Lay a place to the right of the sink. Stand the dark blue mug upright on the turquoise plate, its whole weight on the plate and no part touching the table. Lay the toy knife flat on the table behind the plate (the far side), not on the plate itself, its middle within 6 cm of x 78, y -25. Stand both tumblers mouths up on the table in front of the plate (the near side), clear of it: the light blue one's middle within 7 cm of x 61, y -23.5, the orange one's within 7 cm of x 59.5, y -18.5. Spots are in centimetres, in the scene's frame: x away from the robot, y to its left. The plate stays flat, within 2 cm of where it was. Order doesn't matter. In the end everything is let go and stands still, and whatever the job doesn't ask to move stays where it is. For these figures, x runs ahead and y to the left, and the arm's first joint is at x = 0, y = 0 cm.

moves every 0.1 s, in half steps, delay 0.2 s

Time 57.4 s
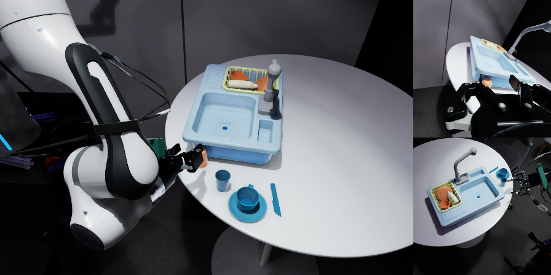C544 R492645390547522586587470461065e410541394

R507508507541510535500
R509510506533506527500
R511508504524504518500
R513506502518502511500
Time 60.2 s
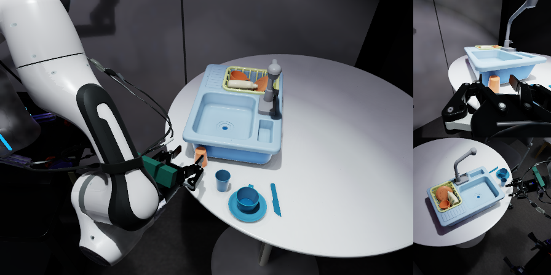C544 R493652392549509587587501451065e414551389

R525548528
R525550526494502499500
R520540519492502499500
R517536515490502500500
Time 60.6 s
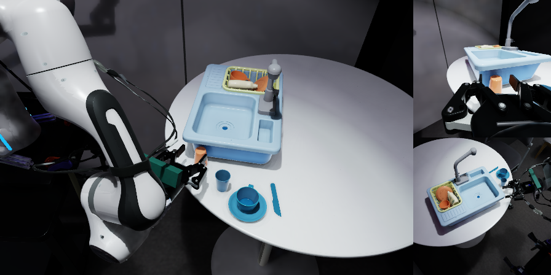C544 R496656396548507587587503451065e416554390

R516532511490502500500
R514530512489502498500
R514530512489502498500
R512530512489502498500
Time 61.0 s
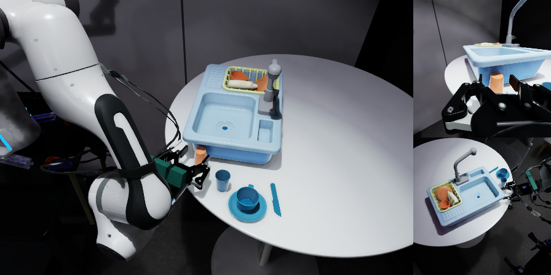C544 R497659398548507587587503451065e417556390

R512530512490502500500
R512532512492502499500
R510528508492502499500
R507524507491502497500
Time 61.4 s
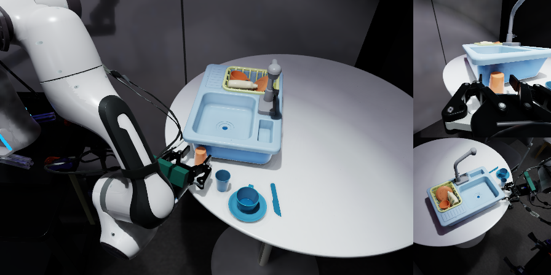C544 R498661400548507587587503451065e418557390

R507520503489502498500
R507518503489502498500
R506516501489502498500
R507516503490502500500
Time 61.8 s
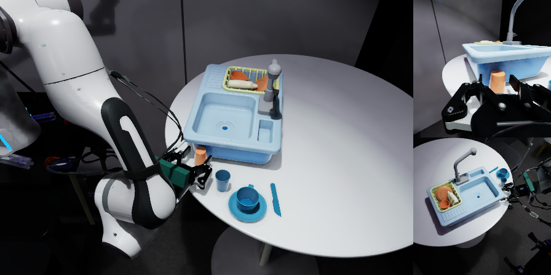C544 R499661400548507587587503451065e419558391

R505514503492502499500
R501508504
R498504502
R496500499
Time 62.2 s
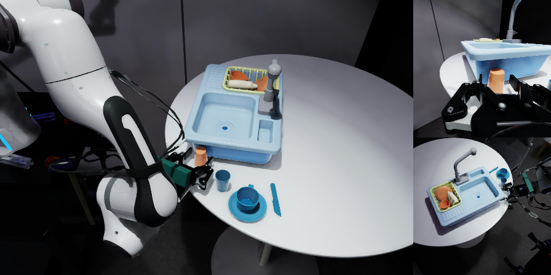C544 R500663401549510587587501451065e419558391

R493500497
R493498497
R494498501
R496496503
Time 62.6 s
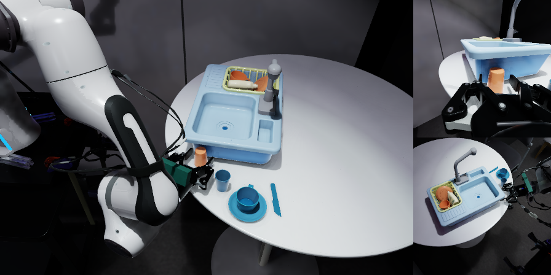C544 R500664400549511586587500450065e419558392

R499496504
R498494502
R500494502
R500494500
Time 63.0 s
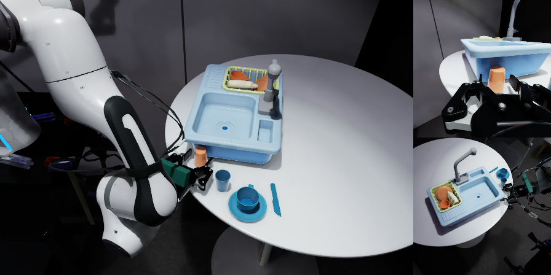C544 R499664401549511586587500450065e419558392

R500494500
R500494500
R498496500
hold
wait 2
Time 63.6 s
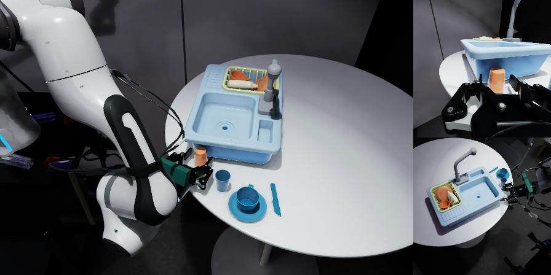C544 R499664401549511586587500450065e419558392

hold
hold
R500498500500500500460
R500498500500500500460
R500498500500500500460
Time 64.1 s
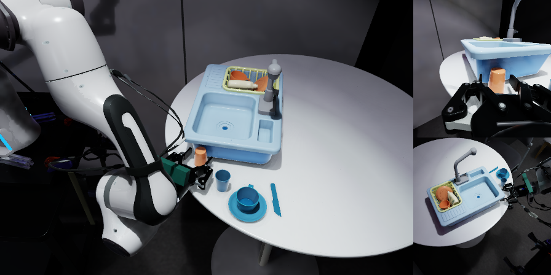C544 R499664401550511586587500450063e419557392

R500498500500500500460
R500500500500500500460
R500500500500500500464
R500500500500500500465
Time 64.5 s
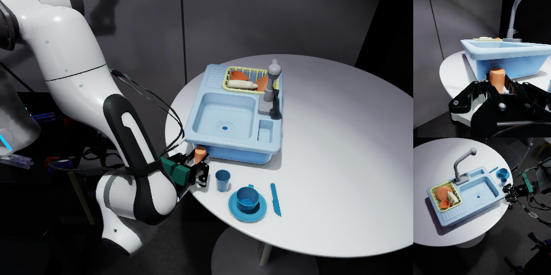C544 R499663401550511586587500450035e419557392

R500500500500500500465
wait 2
R499494492
R498488486
R494472468
R490458455
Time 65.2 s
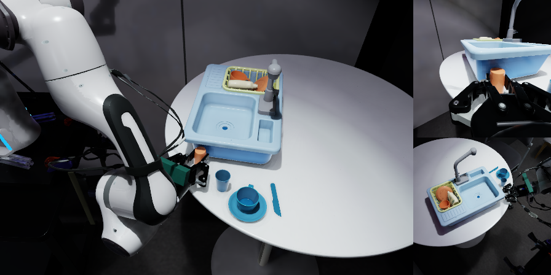C544 R499663400550511586587500450035e419557392

R487440448
R484428446502496500490
R484430458499496494490
R487436470494494489490
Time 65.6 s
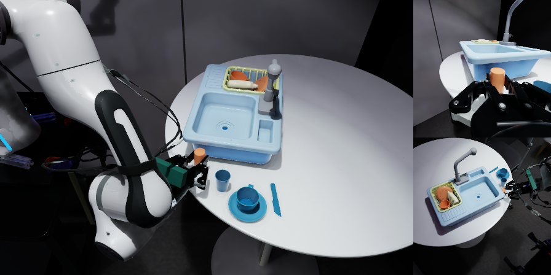C544 R499657393551511585586498449035e417554391

R487460486486494480490
R485478497478492469490
R484494501473492464490
R484506501471492461490
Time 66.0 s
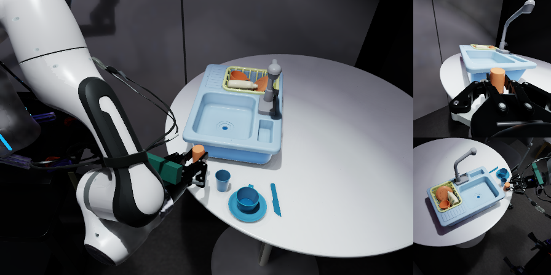C544 R498649389551512585586486450035e414550391

R486510500468494459490
R488512500466494459490
R491512497466494459490
R493510495464496460490
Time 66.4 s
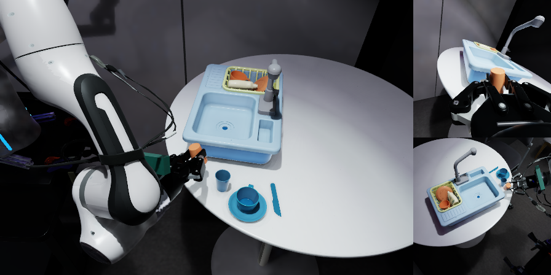C544 R497649389552512585581462456035e413548391

R495510495464496460490
R495510495464496460490
R495510497464496460490
R497510496464496458490e487486496
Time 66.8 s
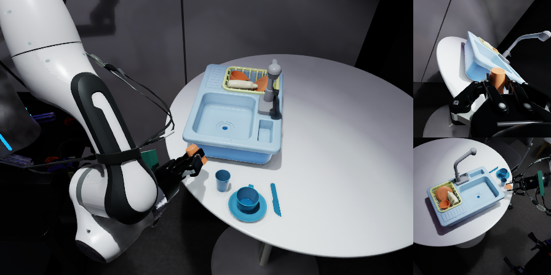C544 R496649388553514584571438466035e413547391

R497510496464498458490e487488494
R499510496466498457490
R499508494466498457490
R501506492468498457490
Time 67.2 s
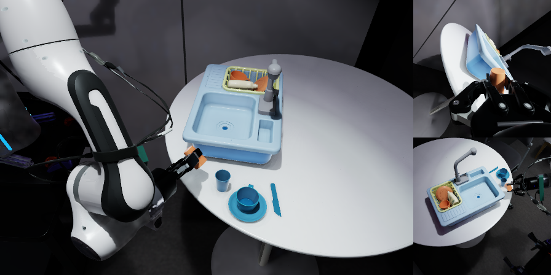C544 R495650388554517582556420480035e412545391

R503504491468498457490
R505504491468500455490
R505504491468500455490
R505506491468500455490
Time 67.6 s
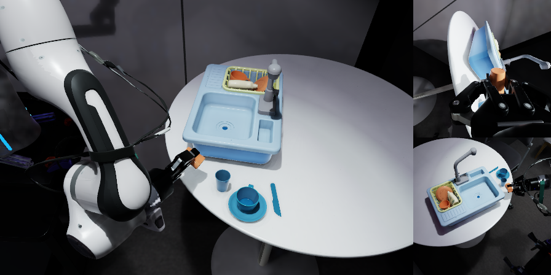C544 R494651388556518581537407495035e411545391

R503506491468500455490
R505506491468500455490
R505504491468500455490
R505504491466500455490
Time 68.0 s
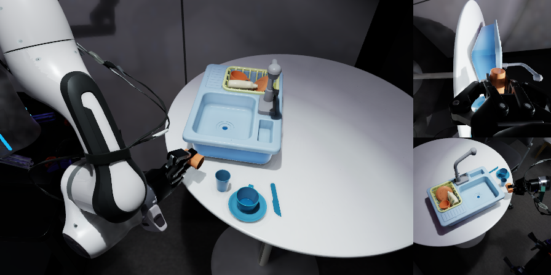C544 R493652387559517579515402510035e411544391

R504504489466500455490
R504504489466500455490
R504504489468500455490
R505504491468500455490
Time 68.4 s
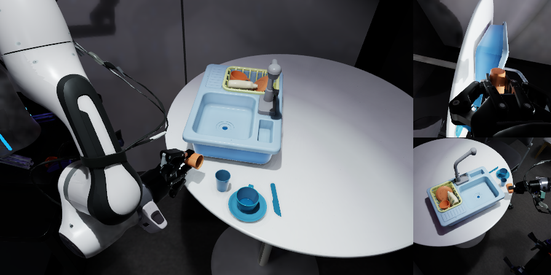C544 R493652387561516577493404526035e411544391

R505504491468500455490
R505504491468498455490
R505504491468498455490
R506504489468498455490
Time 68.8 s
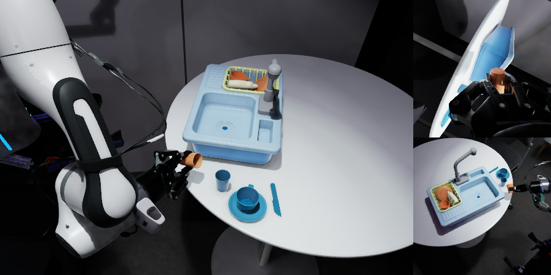C544 R492653386563515576472413541035e410544390

R506504489469498453490
R504504489469498453490
R505506491471498452490
R503506491471498452490
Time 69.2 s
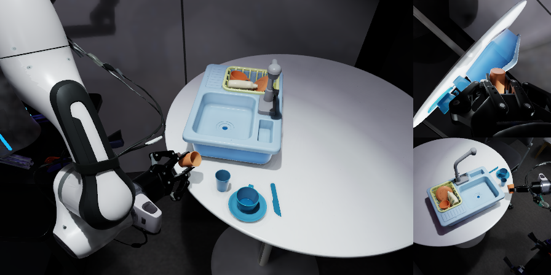C544 R492653386565514575454429554035e410544390

R503506491471496450490
R503508491471496450490e496524468
R504508489473496450490e496528466
R504508489473496450490
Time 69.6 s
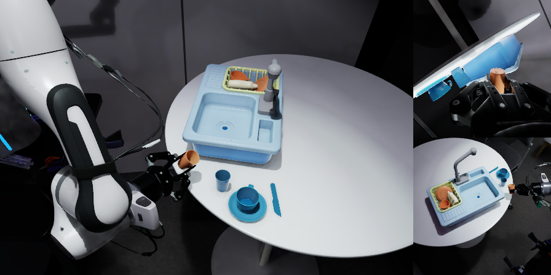C544 R491653385566512574440451563035e409545388

R504508487471494450490
R504508489471494450490
R508514490474494454490
R513518494476494458490
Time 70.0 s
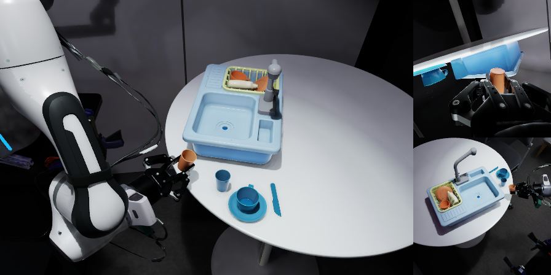C544 R490653385568509573430476568035e409546386

R520532498482494467490
R525540504487496474490
R525538502495496481490
R524538500498498486490
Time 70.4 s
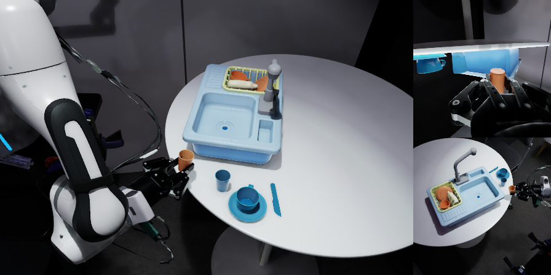C544 R490656386567507574427494568035e410548385

R524536498500498490490
R524532496501498492490
R521530494501498492490
R521528494501500492490
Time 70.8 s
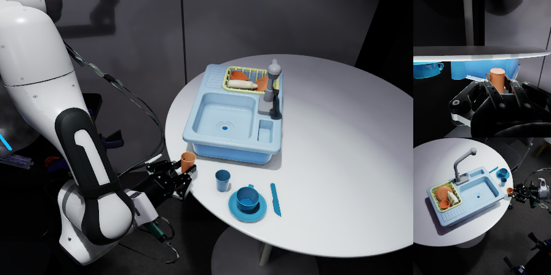C544 R492660388567506574426497567035e412552385

R519522493501500492490
R519524495501500494490
R519524495501500494490
R519522493501500494490
